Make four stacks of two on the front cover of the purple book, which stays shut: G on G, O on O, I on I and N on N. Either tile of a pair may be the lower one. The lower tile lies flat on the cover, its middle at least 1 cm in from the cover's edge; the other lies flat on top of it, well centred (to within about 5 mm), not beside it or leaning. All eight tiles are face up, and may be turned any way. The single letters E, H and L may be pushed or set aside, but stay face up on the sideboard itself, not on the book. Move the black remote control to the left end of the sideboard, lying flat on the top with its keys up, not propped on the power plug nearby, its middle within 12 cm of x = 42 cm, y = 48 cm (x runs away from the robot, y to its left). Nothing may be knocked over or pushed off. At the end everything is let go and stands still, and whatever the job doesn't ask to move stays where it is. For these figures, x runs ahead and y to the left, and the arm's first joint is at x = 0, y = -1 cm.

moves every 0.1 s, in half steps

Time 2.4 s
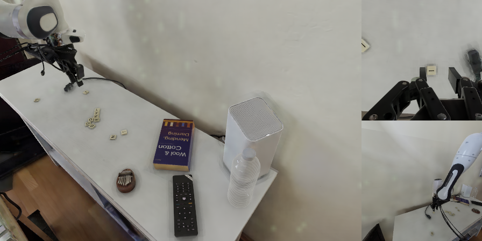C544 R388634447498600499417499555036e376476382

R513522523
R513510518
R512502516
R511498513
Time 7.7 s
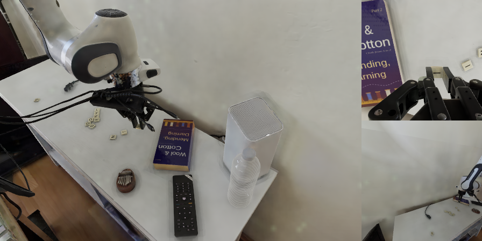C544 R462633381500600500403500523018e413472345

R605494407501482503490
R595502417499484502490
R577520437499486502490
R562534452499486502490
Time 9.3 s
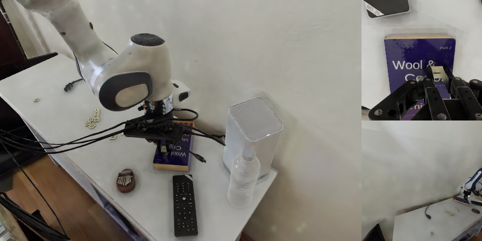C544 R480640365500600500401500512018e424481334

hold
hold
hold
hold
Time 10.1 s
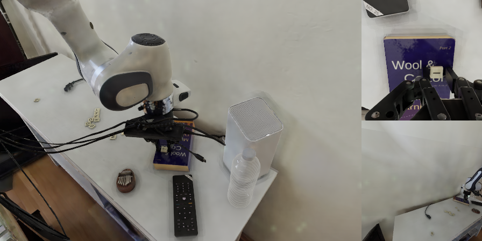C544 R480640365499600500401499512031e424481334

R499484497500500500509
R498470499
R476454514500520500500
R452440531500538500500
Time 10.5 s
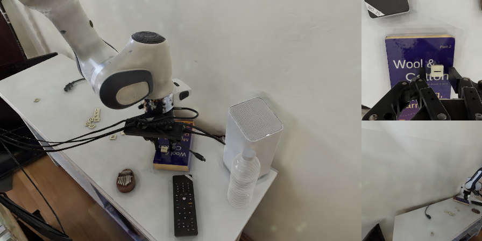C544 R480638366500600500401500516036e422480335

R401444560500564500500
R359452583500580500500
R338464594498594499500
R330472595499602497500
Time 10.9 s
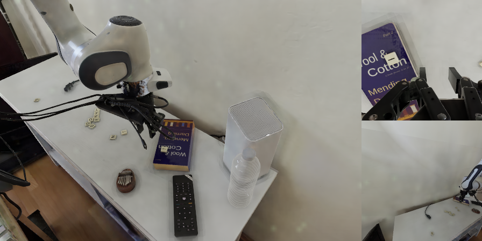C544 R463635380498600500414498552036e415474345

R351494578500604496500
R374512561500604496500
R417536532500596496500
R450556512500590496500
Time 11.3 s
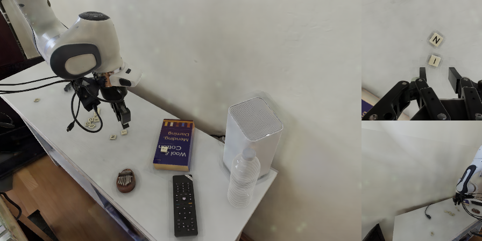C544 R443637392497600499449499586036e406473359

R484562496500566496500
R499562488500546496500
R512548491500526496500
R516534495501516494500
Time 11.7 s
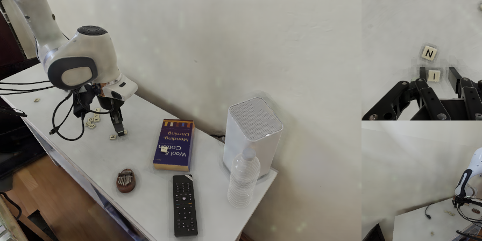C544 R440645391497600499468500595036e407479363

R516520500503510495500
R513510500503508495500
R509504500502506496500
R509500500502506496500
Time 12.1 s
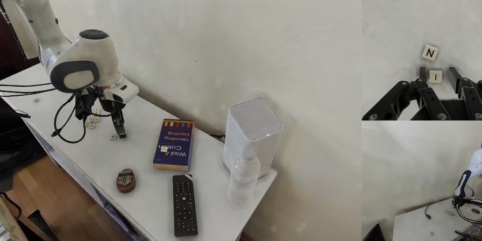C544 R441647391498600499469500595036e408481364

R507500499502506496500
R508500498502506496500
R505500498502506496500
hold
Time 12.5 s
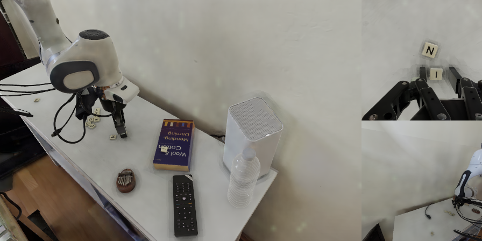C544 R442647391499600500471500596036e408481364

hold
hold
hold
hold
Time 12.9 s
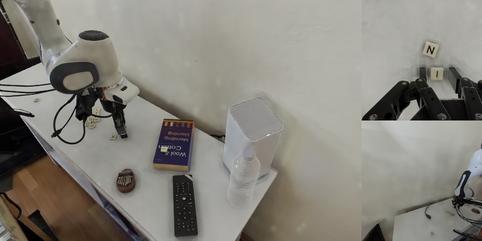C544 R442648391500600500472500596036e408481364

hold
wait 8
R501496498
R501496498500500500464
R500496500500498500464
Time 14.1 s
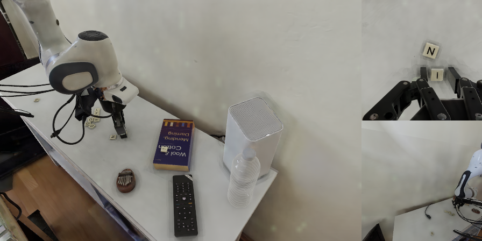C544 R442648391500600500472500596034e408481364

R500496500500498500466
R497498501500498500476
R497482501500498500482
R498468499500498500482
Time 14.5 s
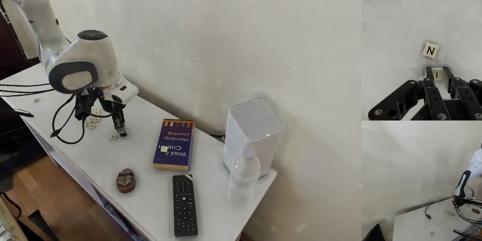C544 R442647391500600500472500596018e407480364

R511436492500482500482
R523406483499466502490
R557406454499440502490
R589414428498422504490
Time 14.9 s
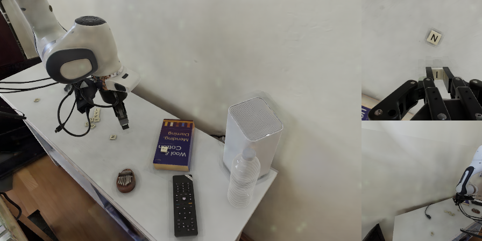C544 R447637390502600501456500590018e406474359

R620444399498406504490
R638472384497398505490
R636494396498394504490
R629506413498392504490
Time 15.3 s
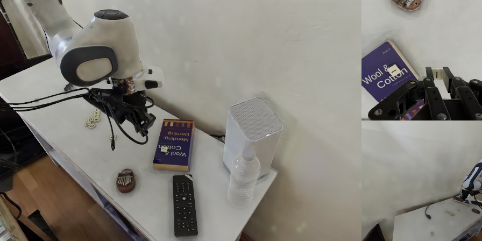C544 R466630372502600500419501559018e412470344

R610520439500400504490
R595534456500408504490
R566548479500432504490
R543558492500452504490
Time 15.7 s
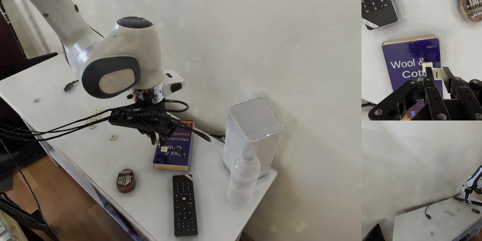C544 R478632364501600500402501522018e418474334

R526556503500472504490
R517548507500482504490
R517534507501488503490
R518522505500492500490
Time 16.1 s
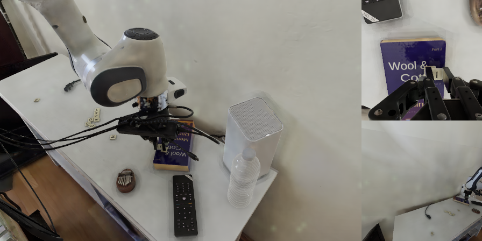C544 R478637364500600500401500515018e421478334

R519516503500494500490
R517512502500494500490
R517512502500494500490
R515512501500494500490
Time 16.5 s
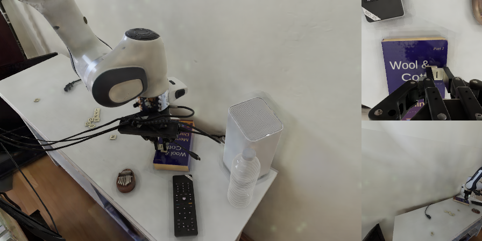C544 R479637365500600500401500514018e422478334

R513512500
R509510500
R505506498
hold
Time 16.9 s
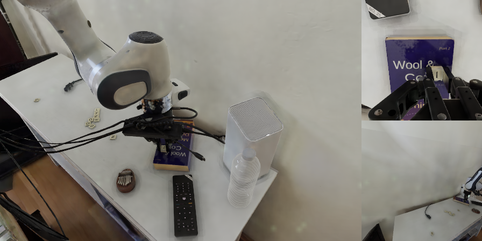C544 R480639365500600500401500512018e423480334

hold
R498496499
R496498500
R496498500
R496498500
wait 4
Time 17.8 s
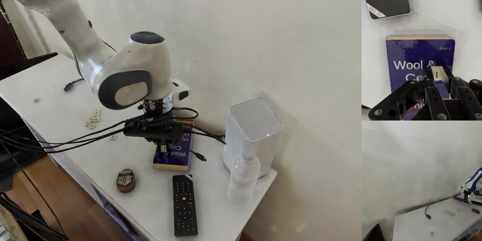C544 R481639365500600500401500512018e423480334

R496498498500500500518
R496498498500500500518
R496496498500500500518
R498496499500500500511
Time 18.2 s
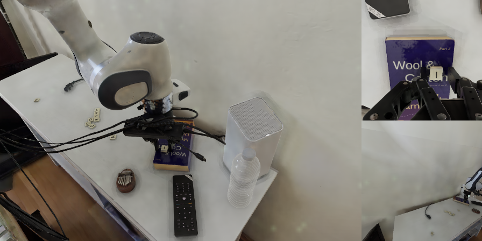C544 R480639365500600500401500512035e423480334

R498482499
R498468499
R475458513
R447450526
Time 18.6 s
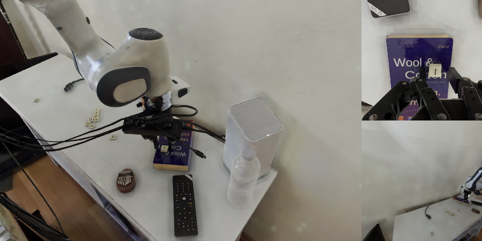C544 R479636366500600500401500511036e422478334

R403456550
R366466566500500500500
R342476583
R332482589499500497500
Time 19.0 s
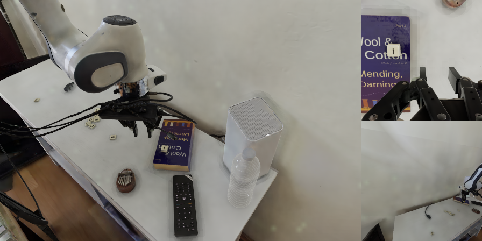C544 R461633376498600500400498508036e415472340

R332484584
R338484581500502496500
R344484579501502494500
R346484578501502494500
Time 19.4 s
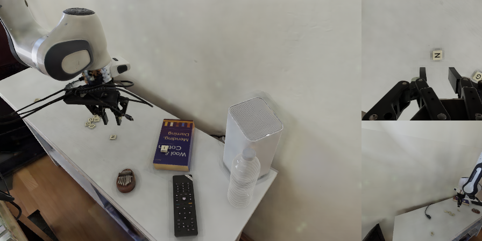C544 R434633390497600499400497506036e405468353

R347484581501502494500
R348486584503502495500
R351486586503502495500
R353488587503502495500
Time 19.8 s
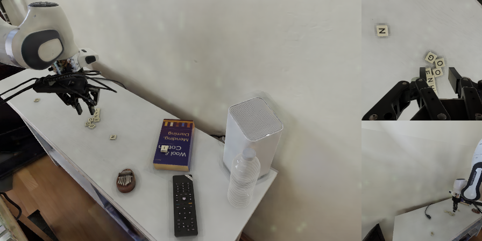C544 R408633403498600498400498503036e392466364

R353488587503504495500
R354490589503504495500
R353490591505504496500
R354492594505504496500
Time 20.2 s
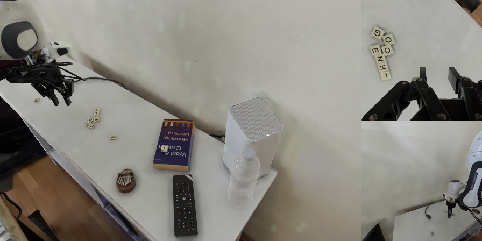C544 R383632415498600498400498500036e377466372

R356492597505504496500
R356496602502504496500
R357502600
R359508601
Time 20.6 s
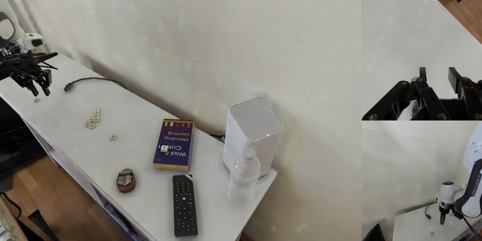C544 R359630428500600500400500499036e362466377

R375532592500506500500
R392554582
R427580563498504499500
R455596546
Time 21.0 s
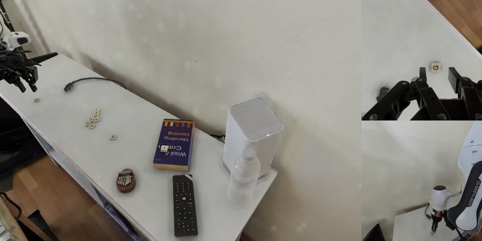C544 R343634437499600500400499497036e353471382

R482594533498506499500
R496584528501506498500
R504564527503508499500
R505546525505506498500
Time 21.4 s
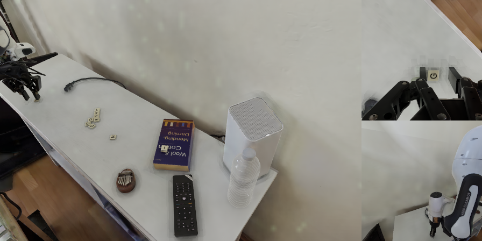C544 R341644438499600498400499497036e352480387

R503530524505506498500
R501520523505506498500
R501514523505506498500
R502512522504506500500
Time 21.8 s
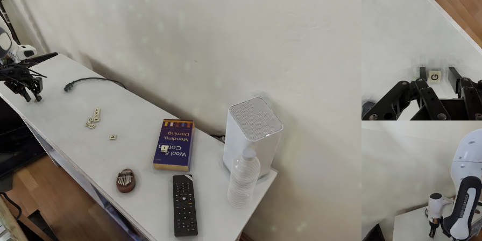C544 R341645438499600498400499497036e351482389

R500512521503506499500
R500512516503506499500
R499510511
R499506506
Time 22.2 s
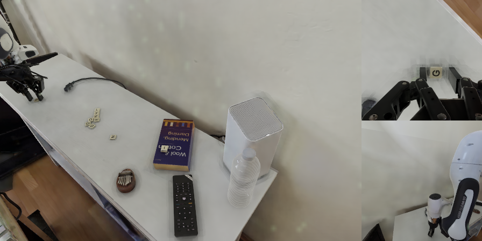C544 R341647441500600500400500500036e351483389

hold
hold
hold
R501496498
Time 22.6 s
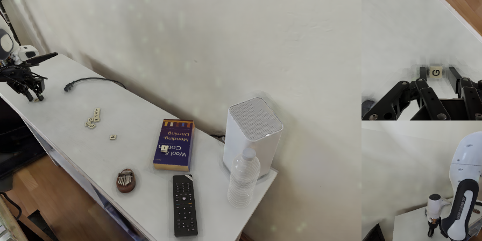C544 R341647441500600500400500500036e350484390

R501496498
R499496497
R499496497
R499496497
R499496497
R499496497
R499496497
R499496497
R499496497500500500464
R499494497500500500464
R499494497500500500466
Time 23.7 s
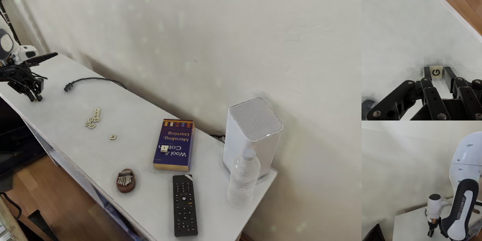C544 R341647441500600500400500500020e350483390

R500496496500500500477
R500482496500500500482
R500470496500500500482
R512438491500500500482
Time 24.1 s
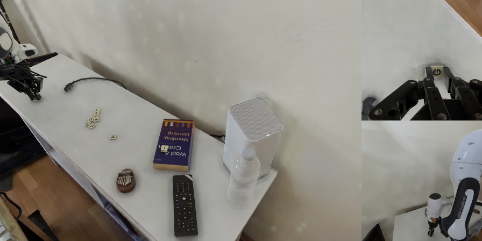C544 R341645441500600501400500500018e351481388

R522412485
R561410463
R598416441496502500490
R635444418
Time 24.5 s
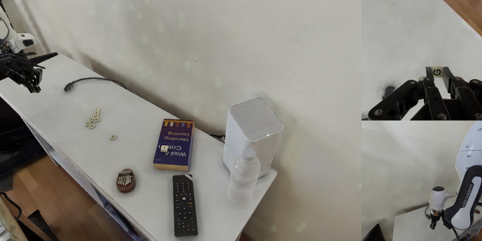C544 R349634438500600501400500503018e355472382

R659468404
R668484400497498501490
R668492404
R665496410502496501490
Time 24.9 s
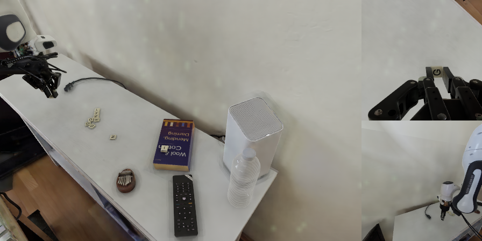C544 R371632426500600499400500505018e367467377

R663496413
R663494418502496501490
R665494419503498499490
R664494420
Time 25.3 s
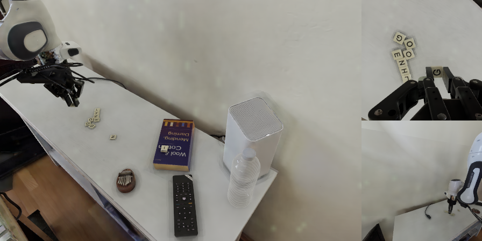C544 R400632411500600499400500508018e383466369

R664496420503498499490
R664498420
R665498421
R667500427502496501490
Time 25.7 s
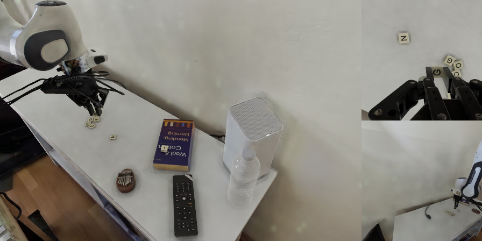C544 R424631397500600499400500510018e396466359

R670502430
R671504431499496502490
R672510430499496502490
R672516430499496502490
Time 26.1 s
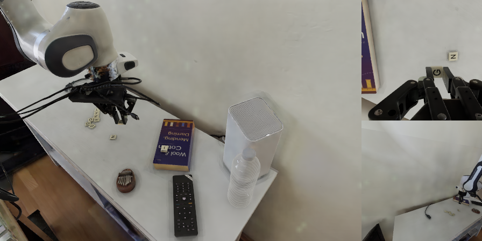C544 R449628384501600500401501512018e406466347

R672520430501496503490
R670524433
R669526437501498503490
R655528445
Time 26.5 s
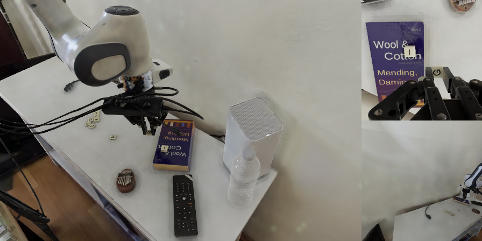C544 R473628371501600499401502513018e415471338

R641532454
R616544467
R597554475502498505490
R565562490
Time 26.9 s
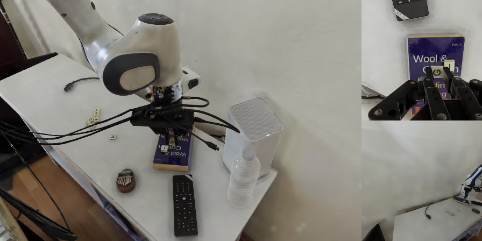C544 R489631363501600499401502513018e421477333

R540568501
R523560508
R516550509
R516536509
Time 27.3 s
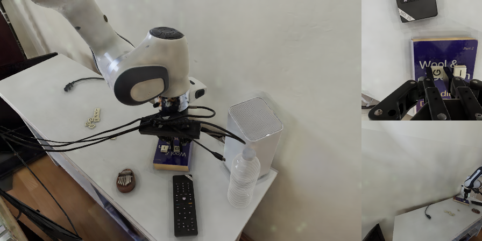C544 R491637363500600499401500514018e424482333

R517524507
R517518507
R515516506
R512518507
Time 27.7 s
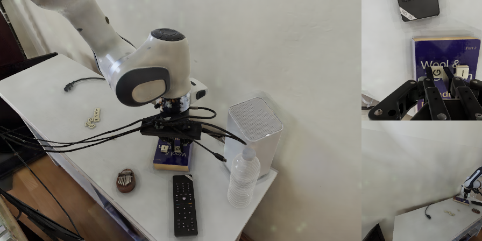C544 R491637363500600499401500514018e425483333

R512518507
R511518506
R508514502
R504508500
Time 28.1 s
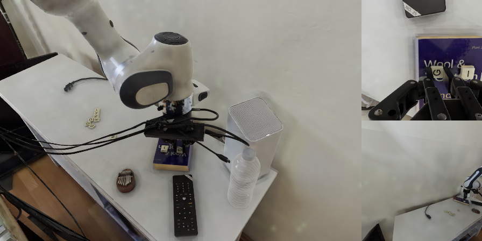C544 R493640364500600500401500512018e426486333

hold
hold
R498498499
R496496498
